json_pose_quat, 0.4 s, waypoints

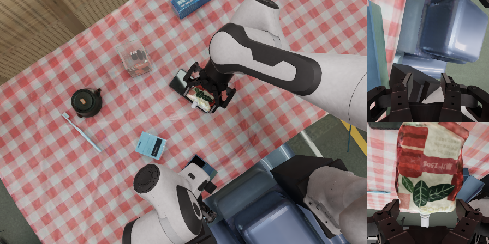R 451 -10 180, -29 64 -71, -91 -41 0, 79. L 169 130 134, -54 -20 -82, -77 -28 58, 40. Camera 372 87 1096, 6 -3 -100, -51 -86 0
{"right": {"position": [0.451, -0.010, 0.180], "rotation": [0.206, -0.776, 0.502, 0.322], "gripper": 0.079}, "left": {"position": [0.169, 0.130, 0.134], "rotation": [0.247, 0.780, -0.548, -0.173], "gripper": 0.040}}

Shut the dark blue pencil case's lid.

{"right": {"gripper": 0.060}, "left": {"position": [0.178, 0.131, 0.104], "rotation": [0.245, 0.780, -0.550, -0.171]}}
